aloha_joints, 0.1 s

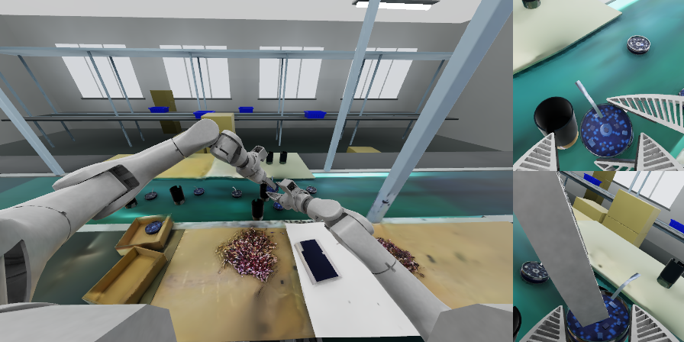R joints -73 -30 -18 -130 -3 -41 14, 469 -61 131, 84 42 -33, 53 -73 42, 62. L joints 7 40 57 -106 -104 65 39, 462 -27 167, 49 -43 -76, -66 -75 0, 77. Base. Camera -121 26 573, 87 0 -50, 0 -100 0
[0.118, 0.690, 0.991, -1.850, -1.813, 1.130, 0.672, 0.64, -1.282, -0.525, -0.319, -2.263, -0.044, -0.719, 0.240, 0.52, 0.000, 0.000, 0.000]

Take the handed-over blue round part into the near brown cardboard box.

[0.110, 0.686, 1.045, -1.851, -1.806, 1.092, 0.670, 0.67, -1.282, -0.525, -0.319, -2.263, -0.044, -0.719, 0.240, 0.18, 0.000, 0.000, 0.000]
